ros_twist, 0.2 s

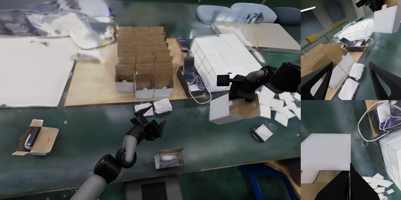R 490 -288 237, 4 -1 -100, 93 -36 5, 2. L 439 45 223, 65 -75 -9, -71 -57 -40, 76. Camera 246 141 694, 48 -14 -87, -11 -99 10

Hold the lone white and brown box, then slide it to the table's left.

right_twist: {linear: {x: 0.002, y: 0.027, z: 0.071}, angular: {x: 0.27, y: -0.09, z: -1.12}}
right_gripper: {position: 0.000}
left_twist: {linear: {x: 0.002, y: -0.280, z: 0.059}, angular: {x: 0.12, y: -0.11, z: -0.26}}
left_gripper: {position: 0.077}
